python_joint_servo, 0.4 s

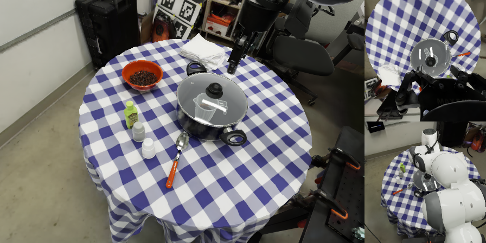R joints 3 13 4 -111 -2 125 -2, 601 71 261, 0 0 -100, -18 98 0, 84. Camera 456 516 573, 32 -50 -80, -75 -65 11
arm.servo_j([0.051, 0.219, 0.073, -1.943, -0.032, 2.173, -0.032])
arm.gripper.move(0.084)

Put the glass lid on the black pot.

finish()
